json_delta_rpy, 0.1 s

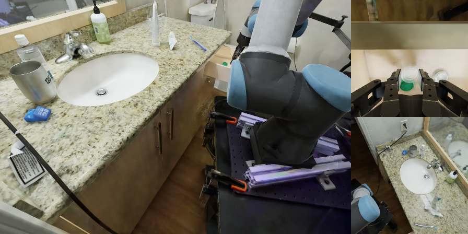R 67 -614 -99, 16 -6 -98, 39 92 1, 29. Camera 297 349 372, 7 -69 -72, -99 -13 4

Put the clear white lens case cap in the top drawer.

{"arm": {"position": {"x": -0.1, "y": -0.3, "z": -3.0}, "grip": 0.17}}
